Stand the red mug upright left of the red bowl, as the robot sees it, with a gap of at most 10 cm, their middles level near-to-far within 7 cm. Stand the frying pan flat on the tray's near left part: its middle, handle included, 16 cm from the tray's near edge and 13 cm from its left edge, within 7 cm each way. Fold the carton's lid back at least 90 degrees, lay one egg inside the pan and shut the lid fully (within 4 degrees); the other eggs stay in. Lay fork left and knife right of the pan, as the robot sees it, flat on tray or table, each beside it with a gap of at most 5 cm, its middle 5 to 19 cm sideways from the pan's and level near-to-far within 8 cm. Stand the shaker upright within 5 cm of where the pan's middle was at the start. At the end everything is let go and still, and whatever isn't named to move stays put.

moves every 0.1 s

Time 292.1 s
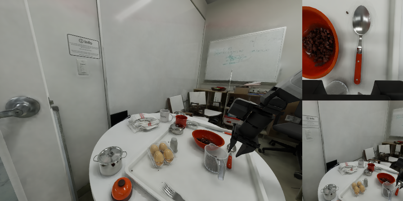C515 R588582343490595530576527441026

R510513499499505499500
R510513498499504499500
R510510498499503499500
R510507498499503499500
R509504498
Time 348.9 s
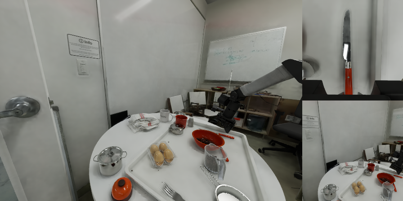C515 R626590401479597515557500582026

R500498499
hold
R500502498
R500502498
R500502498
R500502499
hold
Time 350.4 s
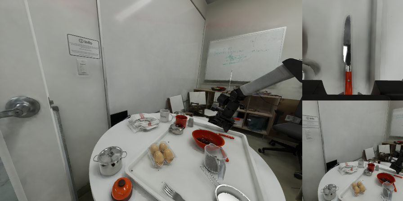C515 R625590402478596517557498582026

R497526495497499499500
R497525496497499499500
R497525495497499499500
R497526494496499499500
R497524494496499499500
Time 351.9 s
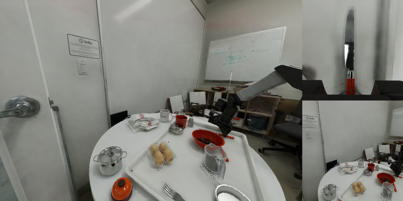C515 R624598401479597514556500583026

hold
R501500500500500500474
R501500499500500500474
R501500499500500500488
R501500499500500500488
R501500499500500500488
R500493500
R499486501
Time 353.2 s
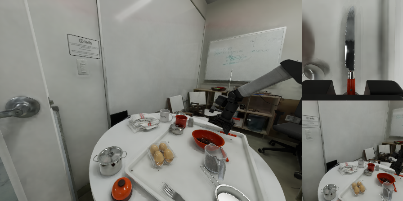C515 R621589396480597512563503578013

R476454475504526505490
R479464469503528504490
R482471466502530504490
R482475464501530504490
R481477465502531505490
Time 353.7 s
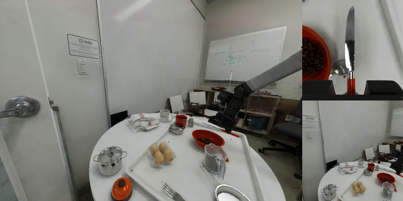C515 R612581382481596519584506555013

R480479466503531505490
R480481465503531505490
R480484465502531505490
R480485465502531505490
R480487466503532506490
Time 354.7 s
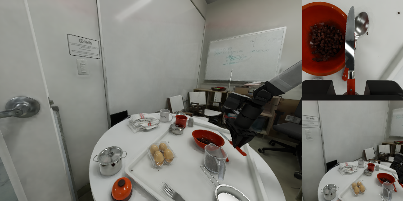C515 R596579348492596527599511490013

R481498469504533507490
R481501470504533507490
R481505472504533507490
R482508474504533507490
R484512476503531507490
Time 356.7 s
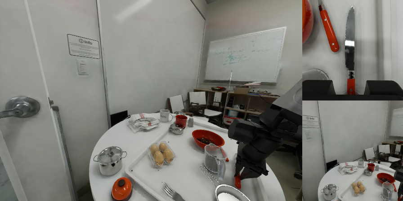C515 R583595327500595532576521439013

R505505498
R505503498
R504502499
R504502499
R504502499
R504501499
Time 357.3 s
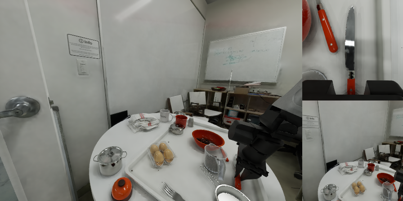C515 R584596327500595532576520439013

R504501499
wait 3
R499498500
hold
hold
R499498500
R499498500
R499499500
R499499500
R499498501
R498498501
R498498501
R498499501
R498498501
R498498501
R499499501
R498498501
R498499500500500501515
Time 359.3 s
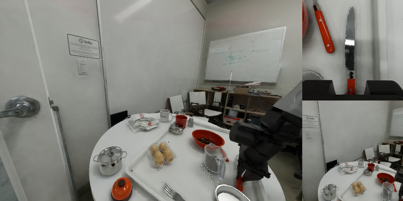C515 R585596327501595533577520439013

R498499501500500501515
R499499501500500501514
R499499500
hold
hold
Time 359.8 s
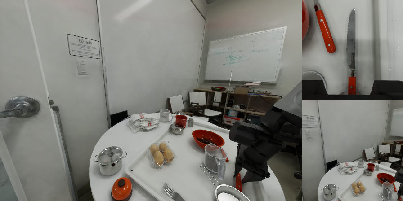C515 R585596327501594533576521439025

hold
hold
R500493500
R499486500
R498471501500499500500
R495459502500497502500
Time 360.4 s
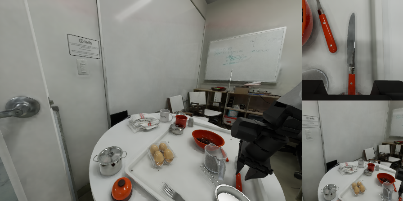C515 R586590326501595532577520439025

R490447505502491508511
R487440506504485513511
R483444508503480513513
R482454509502478510507
R474475511501478508514
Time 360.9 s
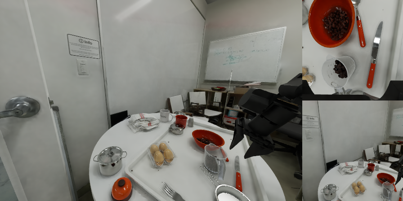C515 R579568330479591537581537454047

R463483514502478509508
R462488514502480509505
R463499514501481507507
R465509514500481505508
R466511513500482505505
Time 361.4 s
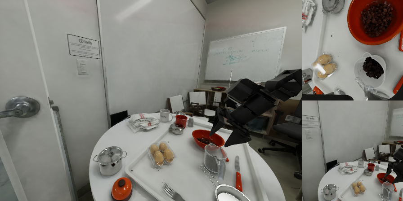C515 R563561338458583535581552475063

R465510514500482506507
R462508514501481507508
R464509514501482506500
R464510514501482506500
R462510515501482507500
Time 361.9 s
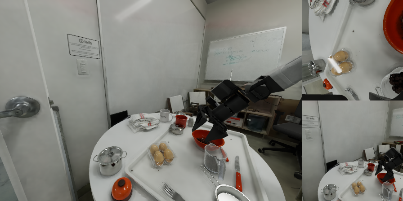C515 R547561344442576529578562493070

R464511515501483507500
R465514515501482508500
R464516516502481508500
R467518515501482507500
R474530510501482507500
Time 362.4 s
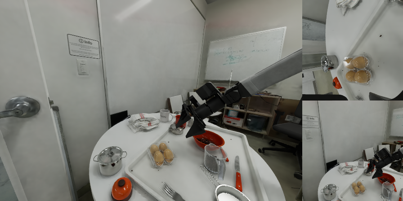C515 R532562352427566519568572511070

R481537506501483508500
R490539502500486505500
R497541500499489501500
R498535500499492500500
R498526502500494501500
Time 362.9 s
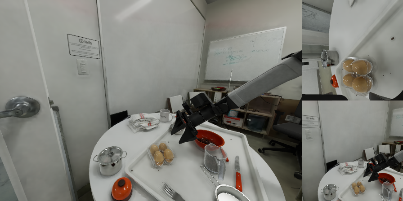C515 R527571352421560510561577520070

R498525503500496500500
R498525505
R499525505
R500525504
R500525504
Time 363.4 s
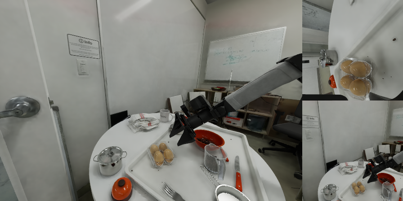C515 R526574353420560509560577522070

R499522504
R500522504
R500522504
R500523504
R500524504
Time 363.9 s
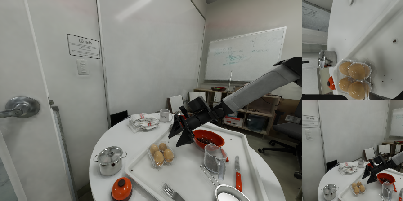C515 R525576353420559509560577522070

R501523503
R501520502
R502518502
R501517503
R501518502
R502518502
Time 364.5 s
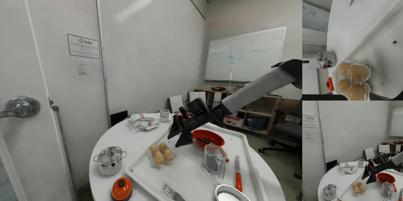C515 R524578354420559509560577522070

R504517501
R503511501
R501503502
R499497501
R499497500
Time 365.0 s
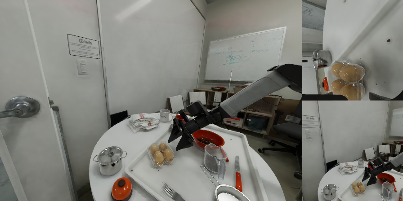C515 R525582354421561507561576522070

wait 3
R495499498
R491499496500499501500
R492500496
R492504493500498500500
R493507491
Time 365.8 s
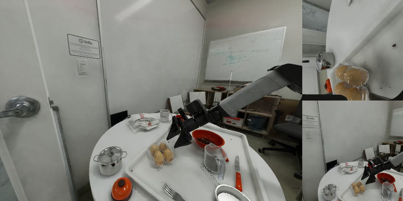C515 R523580355419559508559577523070

R494508491
R493507489499498500500
R493507487
R493507487499498499500
R492505488500498500500
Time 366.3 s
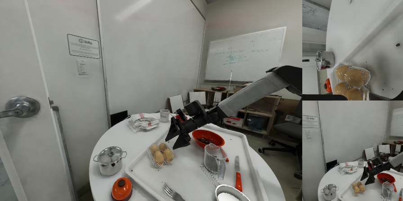C515 R521580354419558507558578524070

R492504490
R493504491
R494505492
R496505493
R496505493
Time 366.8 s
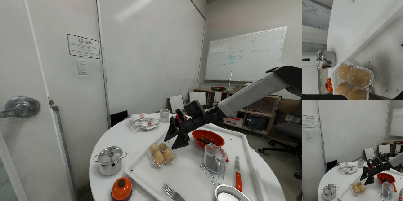C515 R520580353419558507557578525070

R497506493
R497506493
R498506494
R498503497
hold
R499499502
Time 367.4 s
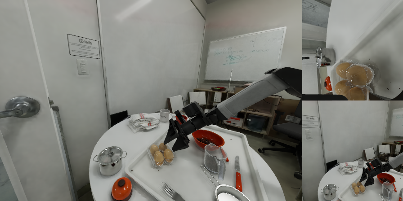C515 R519582351419558506558578525070

R500499503
R500500502
R500499502
R500500502
hold
R500496502500500501500
R499492502
R497486502501499502500
R496481503502499503500
R496476501502499503500
R496470499503499504500
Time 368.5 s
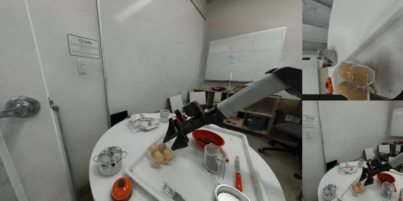C515 R519581352419558506557578526070

R495464499503499505500
R494458499504499506500
R492452498505498507500
R491450496505498507500
R490453494504497507500
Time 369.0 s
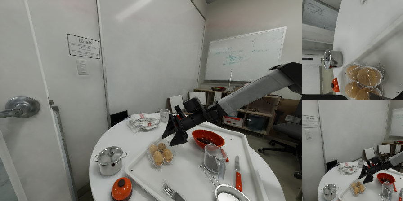C515 R517574352416554507554579528070

R489456492504497506500
R487458491504497506500
R484455492505497507500
R480453491506496509500
R478454491506496509500
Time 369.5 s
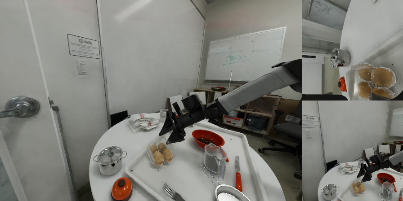C515 R512569349414551506550581532070

R475456490506496509500
R473459489506495509500
R474470487505495508500
R476486486503495506500
R479503486502496503500
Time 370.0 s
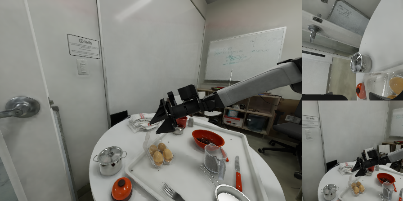C515 R501554345408538505537584540070

R482514487501496501500
R487514489500497500500
R489509491501497501500
R490504492501497501500
R491502493501497501500
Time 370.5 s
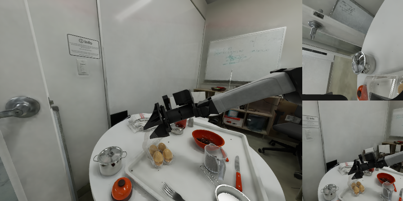C515 R495558343407536502533584543070

R492503493
R493506492500498500500
R494509492500498500500
R494510491500497500500
R495508492
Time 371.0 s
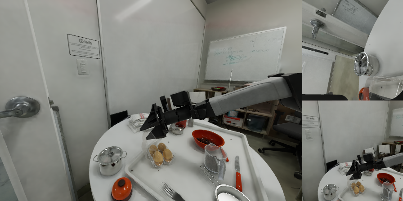C515 R492559341406534501531584544070

R497505494
R499502495
R500502496
R501503496
R501503496
R501503496
R501503497
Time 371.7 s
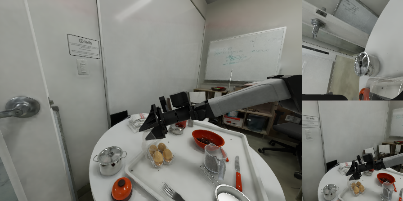C515 R491559341406534501531584544070

R501503497
R501502498
R500502499
R500502499
R500501499
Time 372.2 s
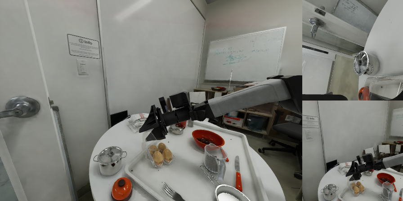C515 R491560340406535500531584544070

hold
hold
hold
R497499499501500501500
R494499498502500502500
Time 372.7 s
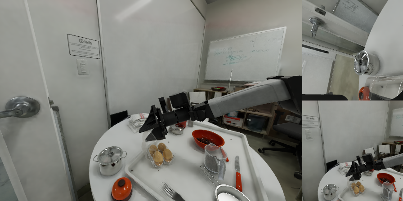C515 R491560340406534500530584544070

R495499498
R495500497501499502500
R494500498
R494499500502500502500
R495499499
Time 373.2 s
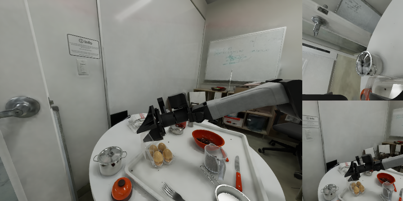C515 R489560339405532499528585545070

R496499499501500502500
R497500499
R498501501
R498500502
R498498502
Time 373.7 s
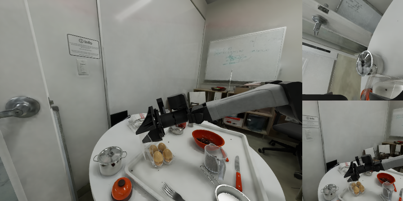C515 R488560338405532499528585546070

R499497502
R499498501
hold
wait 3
R503500502500501499500
R506499504499501498500
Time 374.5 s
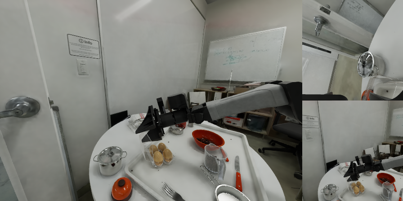C515 R488560338405531499527585546070

R512498507499502496500
R517495510498503495500
R523483513498504496500
R525465520499505498500
R528450527500506500500
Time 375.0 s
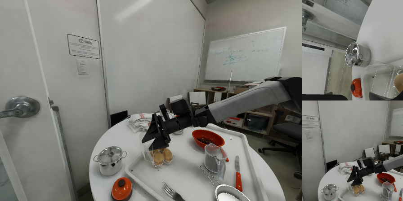C515 R495567338409541498537583541070

R531443530501507501500
R534450528501507500500
R536460524500507499500
R535473521499506498500
R535482520499506497500
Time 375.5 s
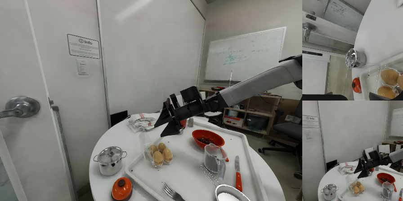C515 R508558346410544504543583537070

R531484519499506498500
R529482517499506498500
R524478515500505500500
R520475514501504501500
R516476512501504501500
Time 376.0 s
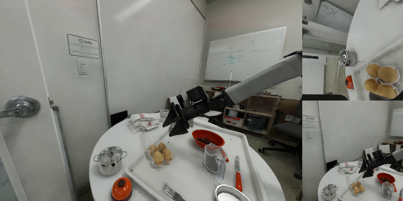C515 R516559350413549507548581532070

R515477511501503501500
R513484506507500498500
R513489502512497495500
R512493498517493492500
R510494496521491491500
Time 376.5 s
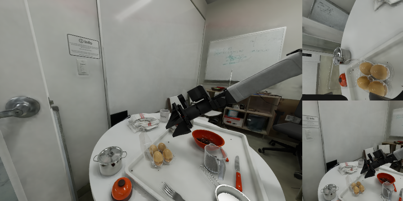C515 R521562350417555508553575539070

R507492496524489491494
R504489495525488491494
R502485498526488492494
R500481502527488493500
R501482504527488493494
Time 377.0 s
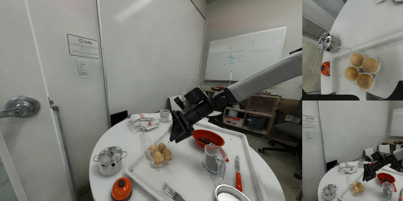C515 R524569345426567509556554564059

R502483505527488492500
R503485504527488492500
R502485504527488492500
R503487504526489491500
R503486505524490492500
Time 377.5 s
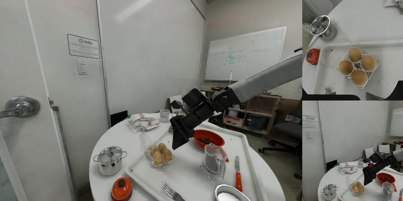C515 R525573342434573516549526584057

R501483507520492495500
R502484508516494496500
R503486507514496497500
R503487505512496497500
R504489502512496496500
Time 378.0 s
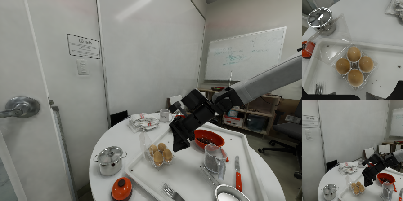C515 R526574342437575522542509590057

R504491501510496496500
R504490502508498497500
R505490503505499498500
R505490504504500499500
R505490503
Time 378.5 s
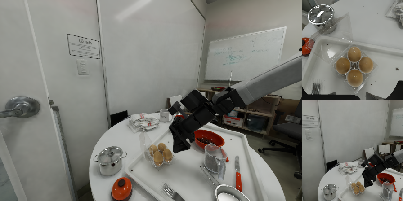C515 R526574342438575525540502592057

R505490503
R504490502
R504490501
R503490501
R501490501
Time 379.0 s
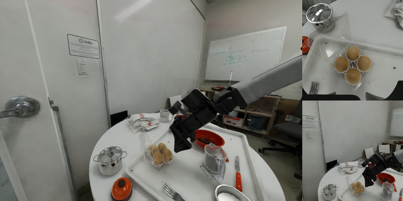C515 R527573342439575526540500592057

R500492501
R500497500
hold
R501503499
R501503500
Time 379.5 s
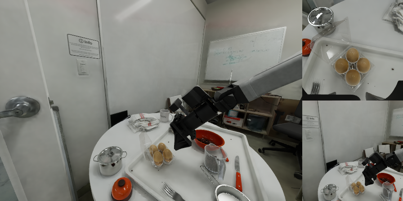C515 R527571342438574527540500592057

R501502500
R501502500
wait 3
R495506503
R491512506500498500500
R486517508
R482523510499496500500
